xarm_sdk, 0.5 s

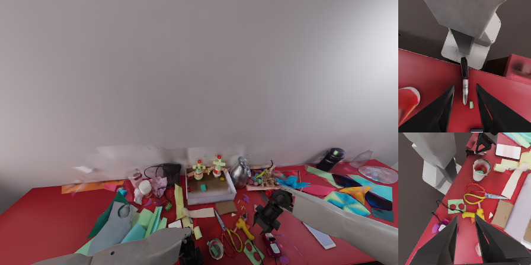R 350 -231 200, -29 41 -86, 82 57 0, 34. L 227 82 38, -38 -15 -91, -35 94 -1, 43. Base. Camera 153 62 894, 84 -1 -55, -1 -100 0
right.set_servo_cartesian([350.0, -230.9, 199.6, -179.9, -30.3, 124.8])
right.set_gripper_position(325)
left.set_servo_cartesian([227.4, 81.9, 38.4, -179.2, -23.9, -159.7])
left.set_gripper_position(404)
base.move(0.0, 0.0, 0.0)

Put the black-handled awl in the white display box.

right.set_servo_cartesian([350.3, -230.9, 199.7, -180.0, -30.3, 124.8])
right.set_gripper_position(320)
left.set_servo_cartesian([221.3, 79.4, 17.2, -179.3, -24.0, -159.5])
left.set_gripper_position(361)
